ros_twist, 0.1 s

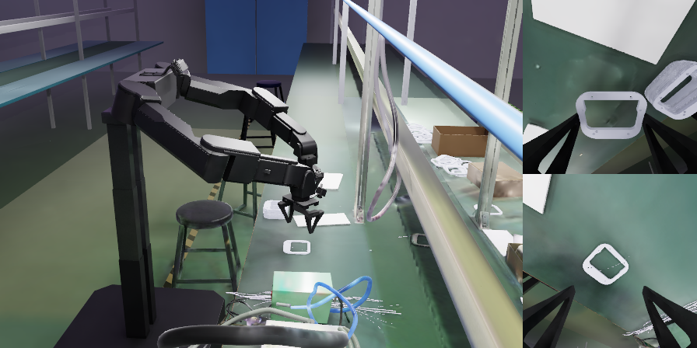R 525 -243 85, 0 0 -100, 71 -70 0, 99. L 527 93 69, -2 3 -100, -85 -52 0, 87. Camera 560 -1766 809, -10 93 -34, 99 10 0

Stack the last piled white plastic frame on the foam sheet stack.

right_twist: {linear: {x: 0.000, y: 0.000, z: 0.000}, angular: {x: 0.00, y: 0.00, z: 0.00}}
right_gripper: {position: 0.100}
left_twist: {linear: {x: -0.039, y: -0.044, z: 0.041}, angular: {x: 0.05, y: -0.09, z: 0.69}}
left_gripper: {position: 0.080}
